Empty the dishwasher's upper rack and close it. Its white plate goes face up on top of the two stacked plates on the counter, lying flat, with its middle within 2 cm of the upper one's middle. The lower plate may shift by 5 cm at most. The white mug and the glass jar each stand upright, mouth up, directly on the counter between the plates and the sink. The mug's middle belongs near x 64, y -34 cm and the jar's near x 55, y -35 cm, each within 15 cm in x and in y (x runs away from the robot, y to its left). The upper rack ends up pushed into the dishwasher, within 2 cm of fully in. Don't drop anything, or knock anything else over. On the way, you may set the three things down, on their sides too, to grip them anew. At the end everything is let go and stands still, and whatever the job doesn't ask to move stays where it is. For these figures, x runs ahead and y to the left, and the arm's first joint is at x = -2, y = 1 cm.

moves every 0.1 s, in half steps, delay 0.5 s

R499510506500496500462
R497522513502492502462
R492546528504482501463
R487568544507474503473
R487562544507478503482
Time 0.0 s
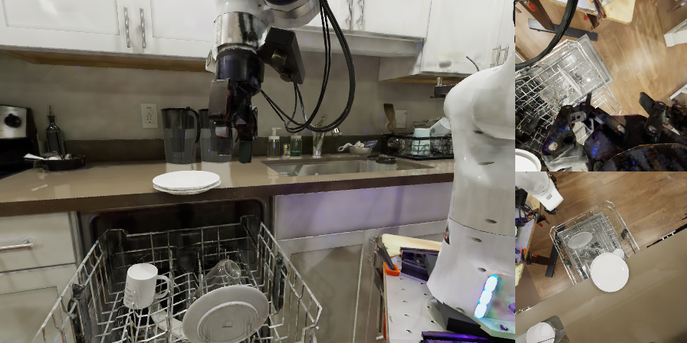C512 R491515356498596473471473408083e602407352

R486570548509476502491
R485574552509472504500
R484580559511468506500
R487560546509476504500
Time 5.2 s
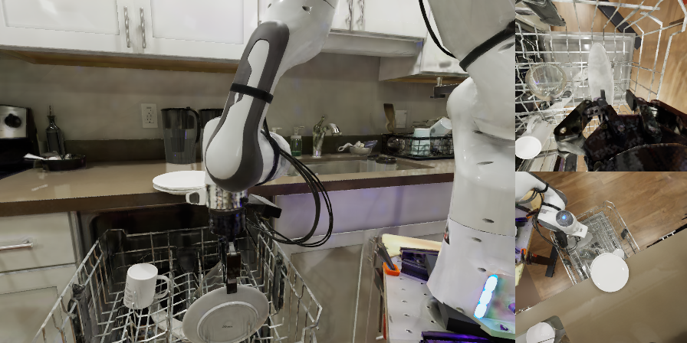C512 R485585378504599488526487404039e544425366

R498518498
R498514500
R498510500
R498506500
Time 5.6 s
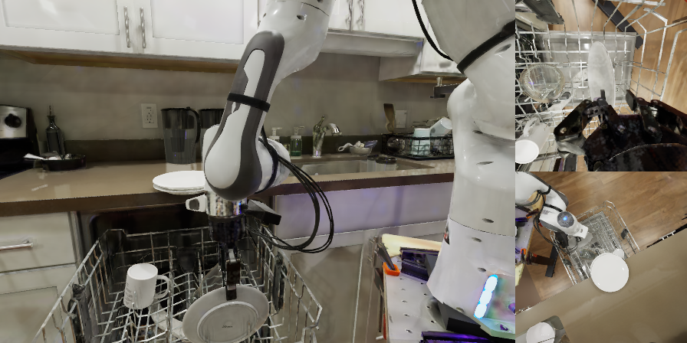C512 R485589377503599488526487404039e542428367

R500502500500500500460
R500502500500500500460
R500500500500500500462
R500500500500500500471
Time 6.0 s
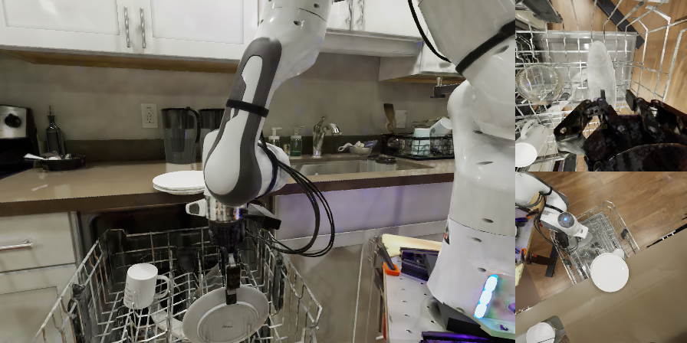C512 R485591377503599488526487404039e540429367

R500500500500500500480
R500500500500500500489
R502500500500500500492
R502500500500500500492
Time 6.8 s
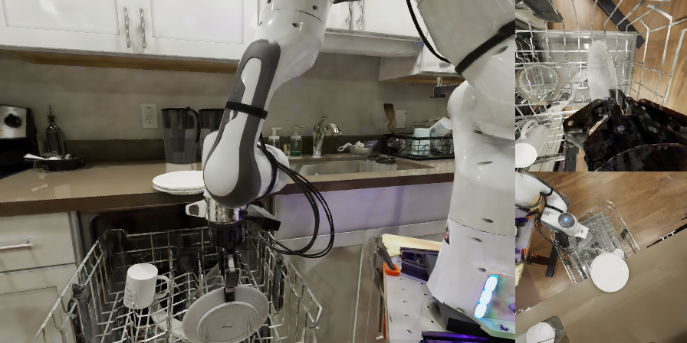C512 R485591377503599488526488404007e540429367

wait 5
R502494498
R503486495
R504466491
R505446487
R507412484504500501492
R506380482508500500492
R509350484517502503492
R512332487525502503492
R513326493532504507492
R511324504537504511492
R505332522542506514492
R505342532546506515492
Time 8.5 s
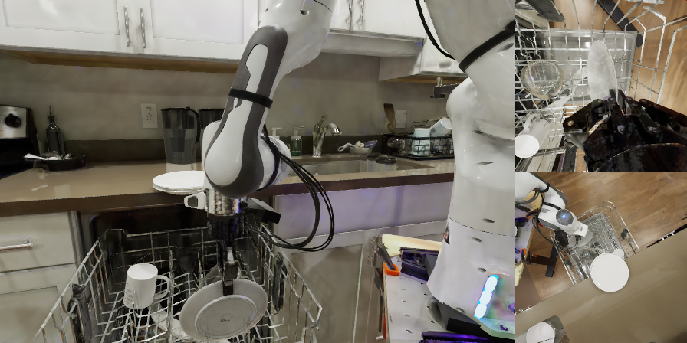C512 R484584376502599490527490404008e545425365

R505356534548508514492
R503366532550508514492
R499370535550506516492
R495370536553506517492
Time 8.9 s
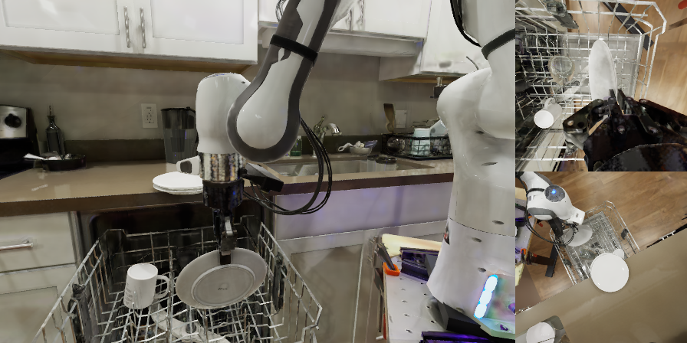C512 R483564374499600505530505405008e560414358

R490368539555506517492
R487364544555506519492
R478366550556506521492
R471368557556506523492
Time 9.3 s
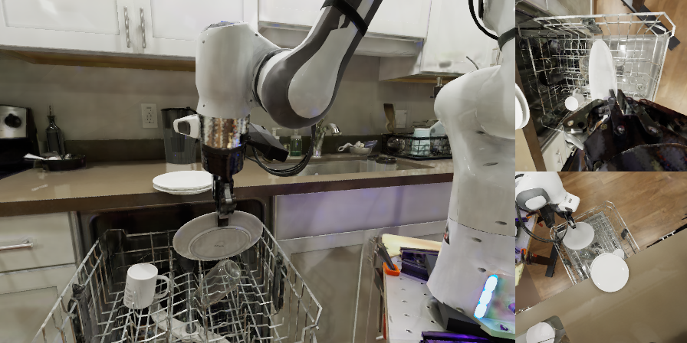C512 R482546379493596527528528408008e576409357

R460384572554506521492
R448398583551506520492
R451418576541506518492
R442436582536504517492
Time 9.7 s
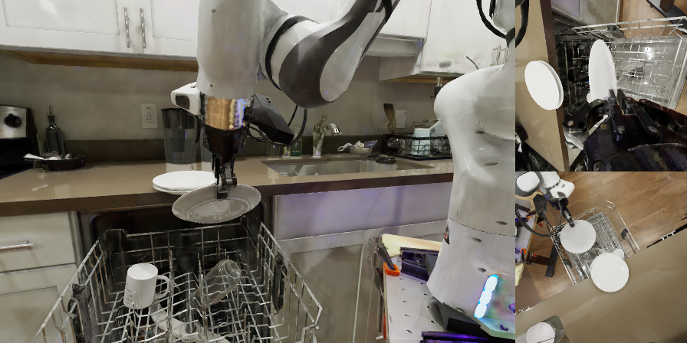C512 R481532382487586549527550418007e585407355

R435448587536504515492
R428454595536504515492
R423456598536506515492
R419458601536506517492
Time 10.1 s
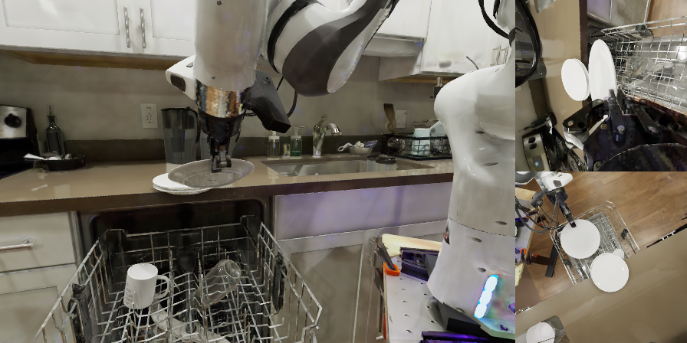C512 R477520389482572566523569431007e587407354

R417458599536504517492
R421468601534504515492
R424478602532504516492
R432482594528504515492
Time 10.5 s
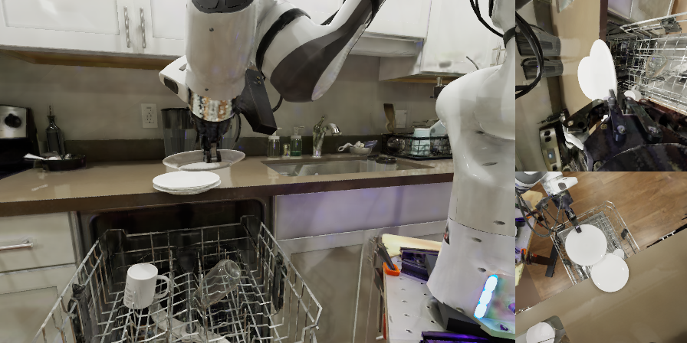C512 R471517399479563575521578441007e582408355

R439496591523504513492
R445508587519502514492
R450512582517502513492
R456502564515500513492
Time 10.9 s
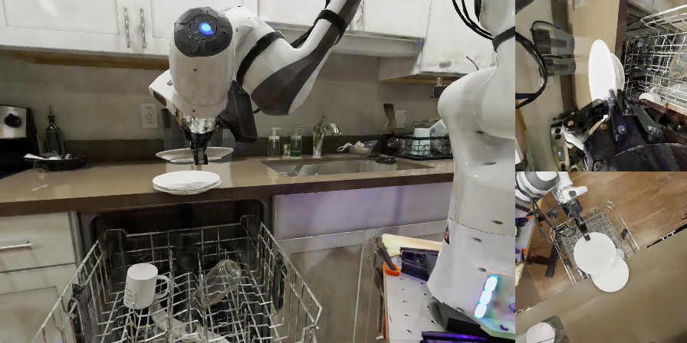C512 R462517411477553582518585450007e571410356

R457500556513500512492
R459494550511498512492
R461490547509498512492
R462488545509498512492
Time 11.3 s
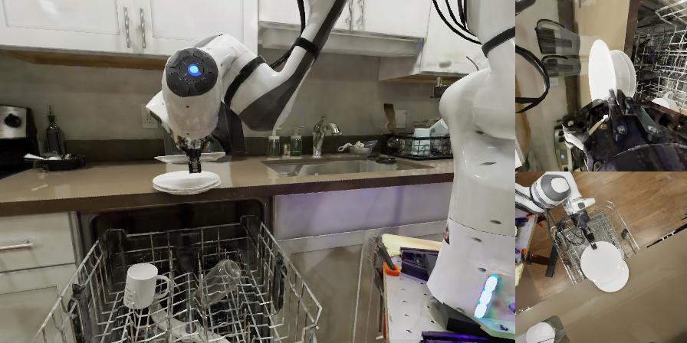C512 R457523422478547586516588456007e561414359

R466484542509498512492
R467478538511498512492
R468476533511498512492
R468474533509498512492
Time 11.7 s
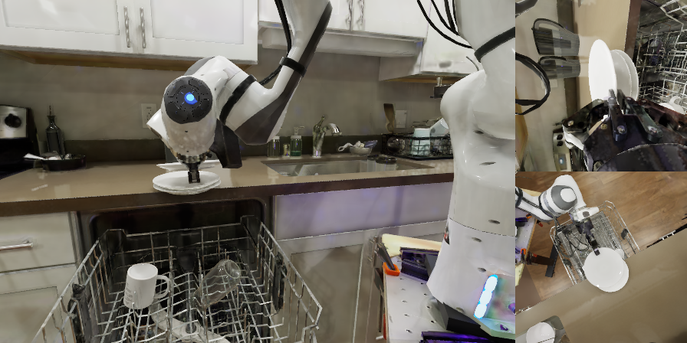C512 R455529428479545587516589457007e554418361

R468474533509498512492
R471474535508496510492
R472470531510496510492
R473466528511498512492
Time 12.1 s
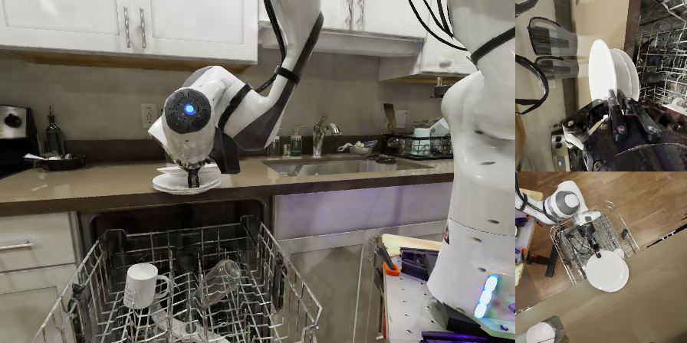C512 R454533431479545587516589457007e551420362

R472464524509498512492
R474460522509498512492
R474460522509498512492
R476458521510498510492
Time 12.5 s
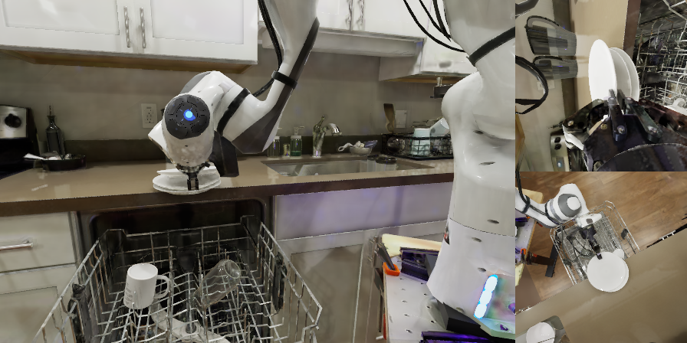C512 R454535433479545587516589457007e549421363

R479464519508498509492
R488474511508498507492
R495486503
R502494498
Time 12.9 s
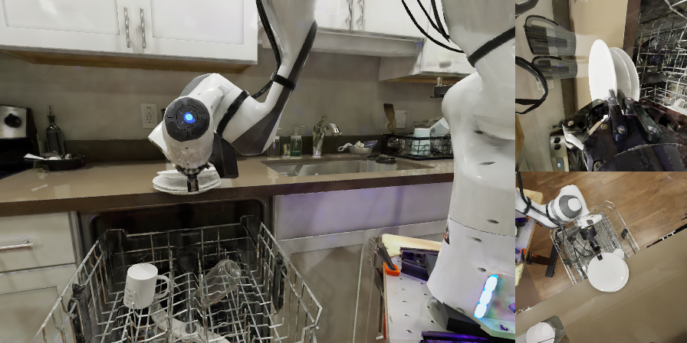C512 R453535434478545587515589457007e549421363

R503496495
R505496495
R505498497
R506498499
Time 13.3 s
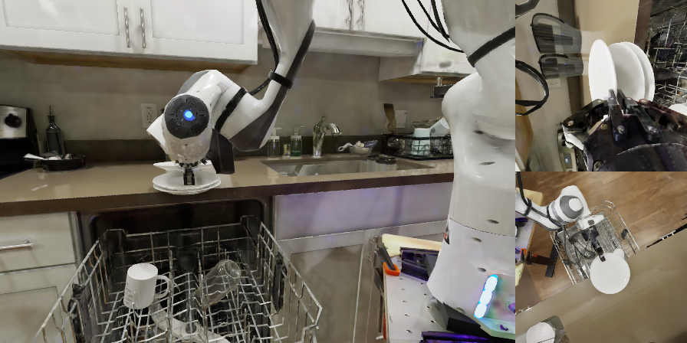C512 R450531437476541588512591460007e549421363

R508500498
R506500501
R506500499
hold
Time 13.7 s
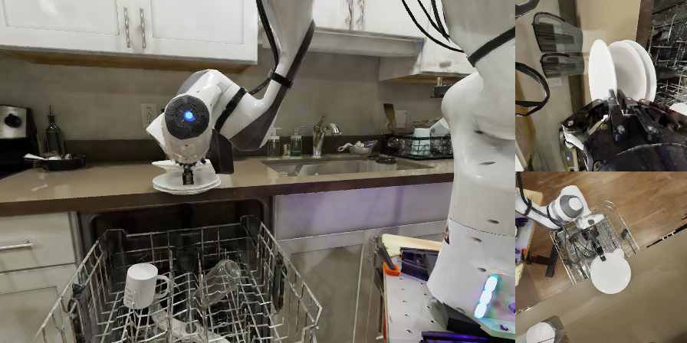C512 R449531436475541588511591461007e549421363

hold
hold
hold
hold
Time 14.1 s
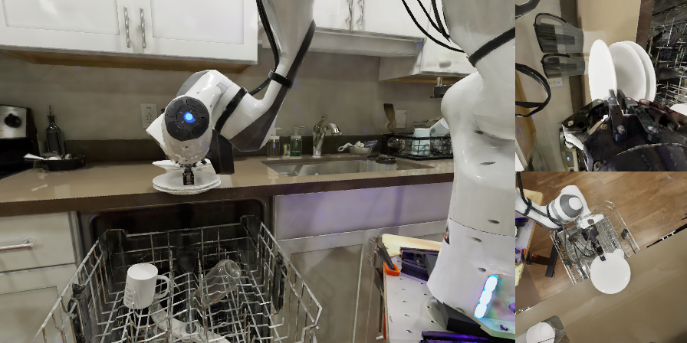C512 R450531436475540588511592462007e549421363

hold
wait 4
R500510500
R500518500
R498530500
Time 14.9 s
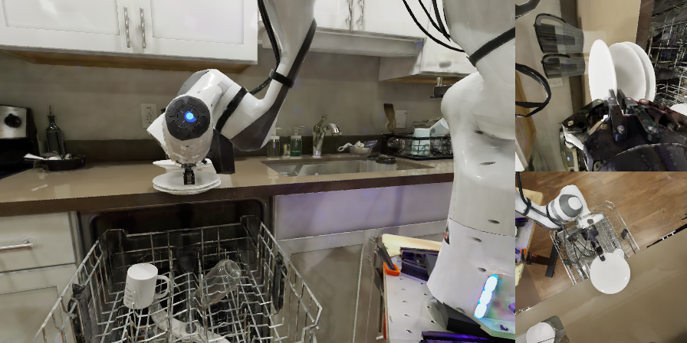C512 R450530436475540588511592462007e549421363

R496538501
R494538501
R491538504
R489536504
R487530505
R487528505
R485524505
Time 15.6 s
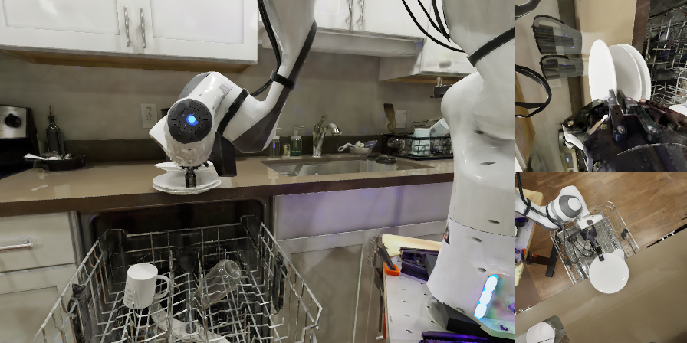C512 R451533436476541588511591461007e549422363

R483520506
R483516506
R481510506500500500514
R481506508
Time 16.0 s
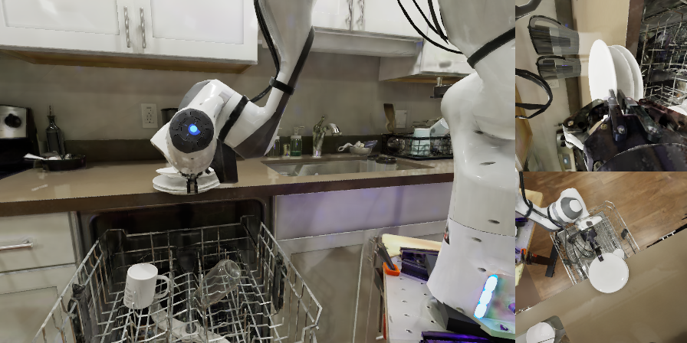C512 R452537435476541588511591461007e547423363

R481504508500500500510
R483506508
R487512507
R489514506
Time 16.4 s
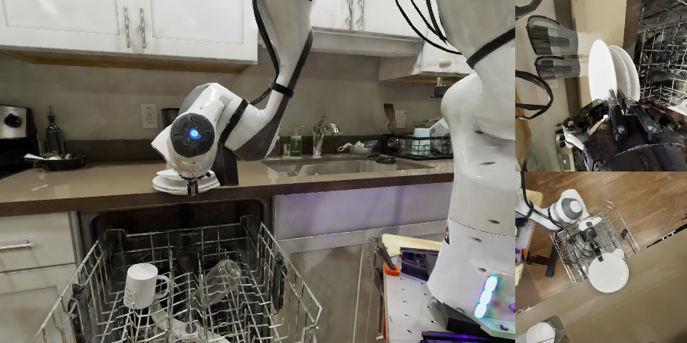C512 R453538435476541588511591461007e546423363

R491516506
R491516506
R491516506
R491514506
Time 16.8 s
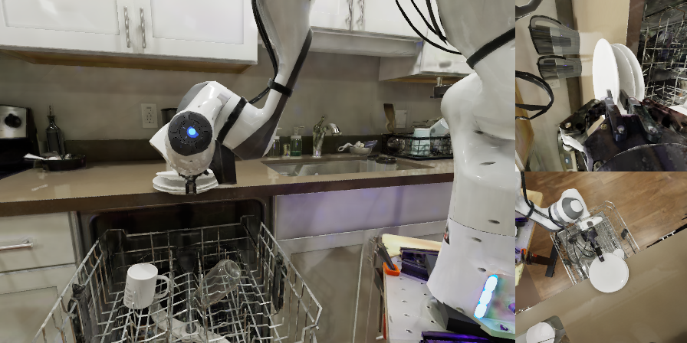C512 R451536436476540588510592461017e546423363

R493514506
R495514503
R497512503
R498508502
R500504502
hold
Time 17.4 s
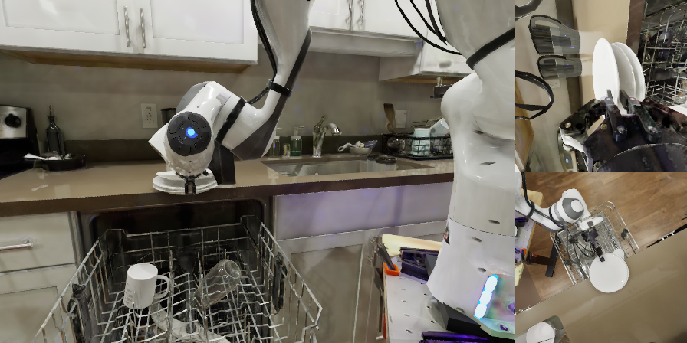C512 R451537436476540588510592461017e545424363

hold
hold
hold
R504498499
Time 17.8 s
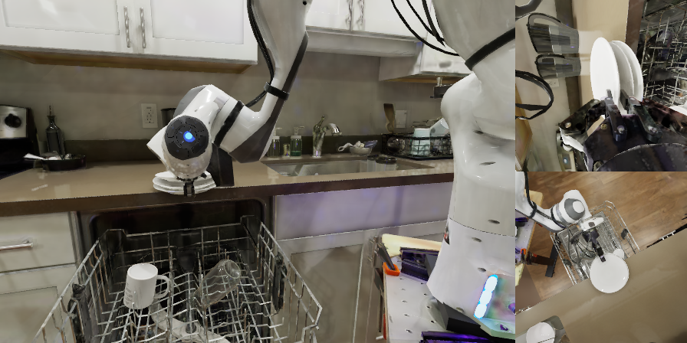C512 R450538436476540588511592462017e544425363

R503498497
R502496498
R502496498
R502496498
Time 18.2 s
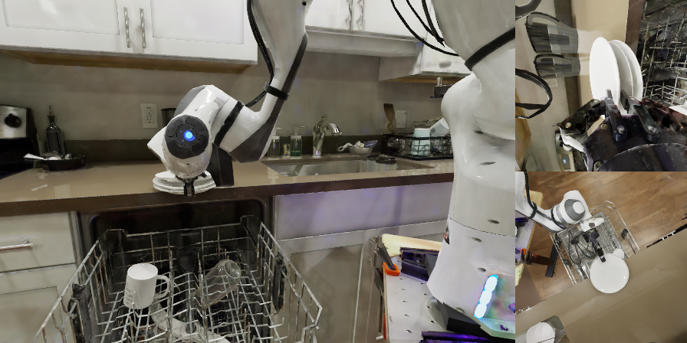C512 R450539437476541588512591461017e544425364

R503496495
R504494491
R506490482
R509486474
R514480458
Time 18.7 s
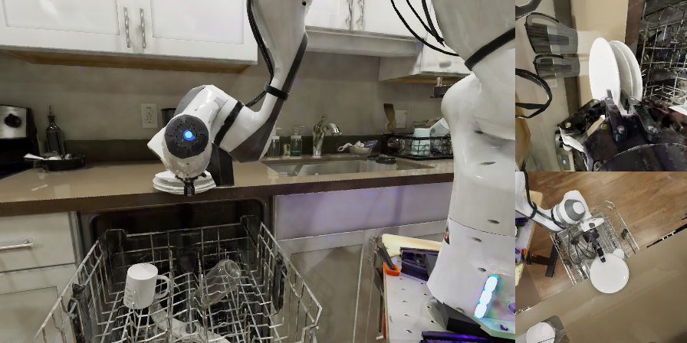C512 R450539437476541588511591461017e544425364

R519476445
R524476430500498500500
R528476418498500500500
R526494411490502502540
R523510405482504504540
R518538410474506503540
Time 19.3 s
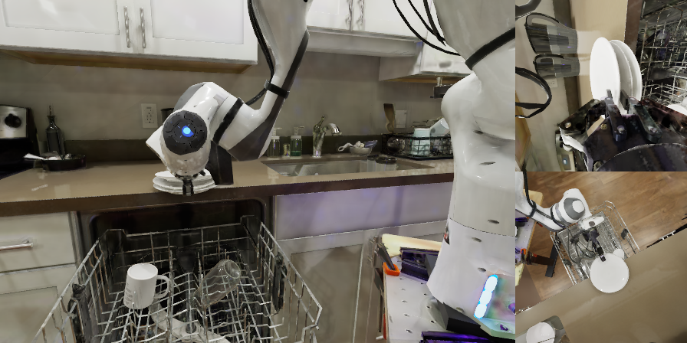C512 R450537435476542588511591459017e545424363

R511560418466506505540
R509560437468504505540
R506568441466506505539
R503578438464506506530
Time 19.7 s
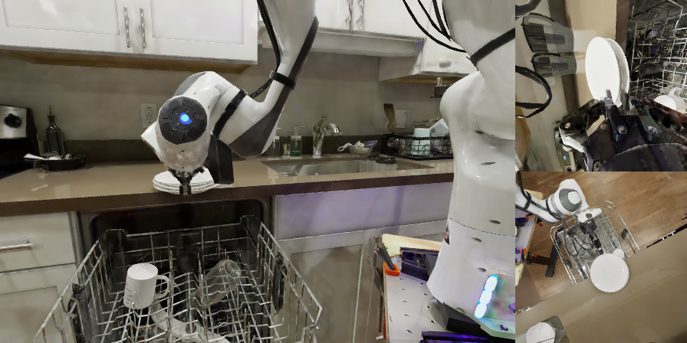C512 R451536424476546585510589455023e549421361

R502574444468506505522
R500582443464508506514
R497590439462508506505
R495580448467508507500
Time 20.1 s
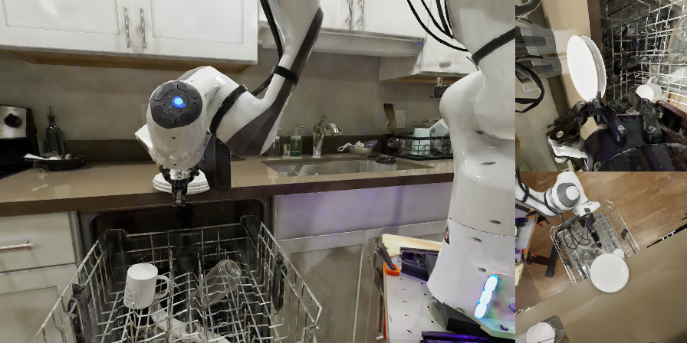C512 R451541413476558578507581441057e550420360

R491586449465510507500
R486594446459512509500
R488582455467510507500
R485590458462510506500
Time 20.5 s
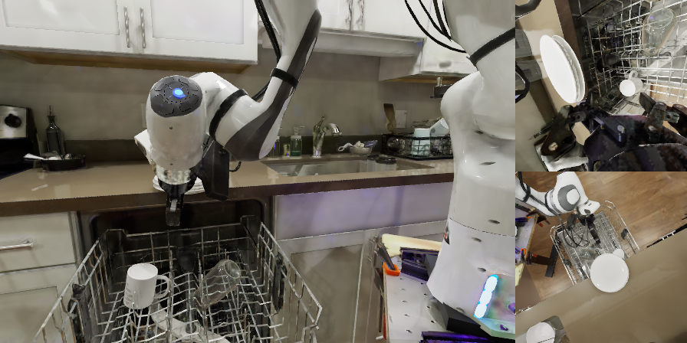C512 R450550405476571567504569428083e549421361

R483598457458512507500
R487582466466510505500
R483590469464510504500
R480598463458508505500
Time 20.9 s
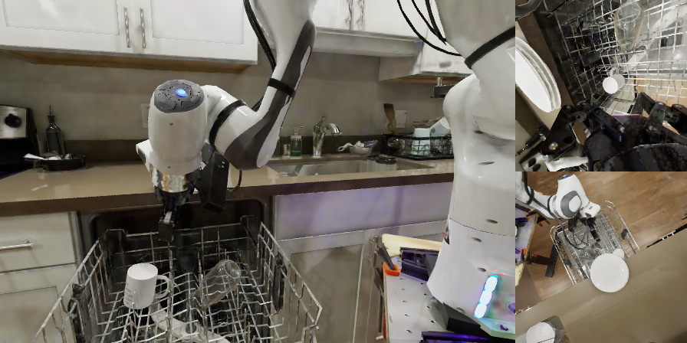C512 R449559398475581553500555416083e546424363

R485582468468506503500
R485592468464506504500
R481600461460506502500
R486582464467504501500
